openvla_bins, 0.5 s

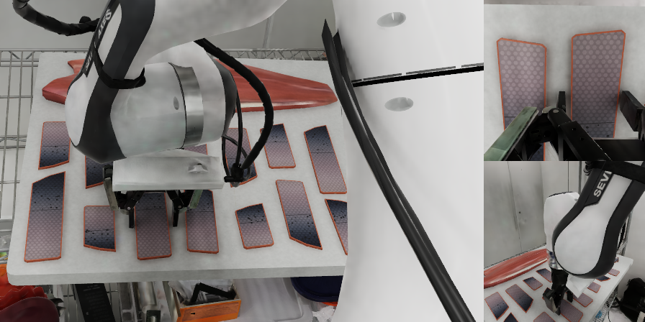R -129 85 970, -12 76 64, -98 1 -20, 59. Camera 744, 13 -75 -64

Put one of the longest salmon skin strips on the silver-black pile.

128 129 129 128 128 128 170
